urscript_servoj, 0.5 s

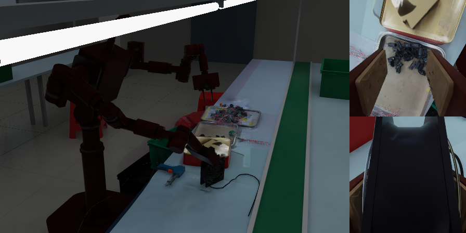R joints -3 75 50 -23 80 65 -71, 684 -236 90, 31 56 -76, 87 -49 -1, 46. L joints -20 84 -28 -71 -72 96 9, 550 176 265, 23 -23 -94, -91 -38 -14, 33. Camera 1024 -1678 861, -32 88 -34, 94 34 0
servoj([-0.0486, 1.3169, 0.8748, -0.4053, 1.3966, 1.1315, -1.2416]) # right
rq_move(96) # right
servoj([-0.3475, 1.4655, -0.4811, -1.2320, -1.2518, 1.6797, 0.1581]) # left
rq_move(142) # left

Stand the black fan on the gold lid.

servoj([-0.0445, 1.2880, 0.8514, -0.4802, 1.4017, 1.1541, -1.1800]) # right
rq_move(255) # right
rq_move(140) # left
